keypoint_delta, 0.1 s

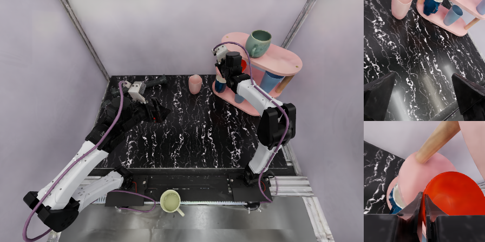R 228 592 689, -1 33 95, 85 -49 18, 4. L -101 544 380, 56 29 78, 81 -41 -43, 87. Camera 855, -1 86 51, 100 2 0

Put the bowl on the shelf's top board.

R500493499504495501496500499 L500500500
